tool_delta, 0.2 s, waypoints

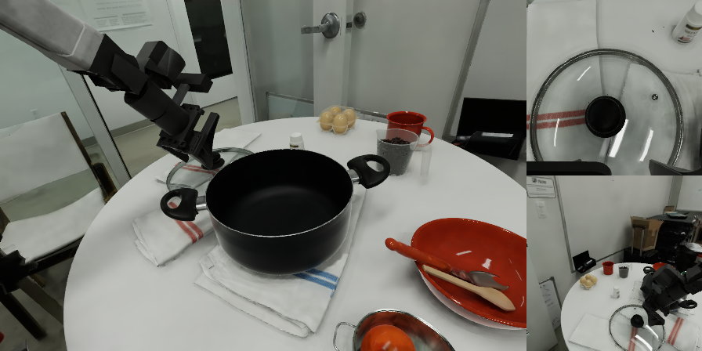R -184 276 508, 32 81 49, 83 1 -55, 74. Camera 356, -6 54 84, 99 11 0

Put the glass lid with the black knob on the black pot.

R515489504501505497500
